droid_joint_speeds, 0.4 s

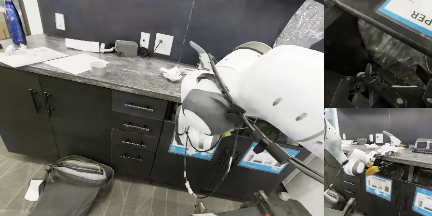R joints 38 79 -35 -103 60 207 -24, 679 -146 -132, 61 -59 -52, 26 78 -58, 88. Camera 26 377 372, 80 -26 -54, -18 -97 18

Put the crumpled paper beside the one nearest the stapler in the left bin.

[0.04, -0.40, 0.16, -0.33, -0.02, 0.03, 0.03, 0.00]
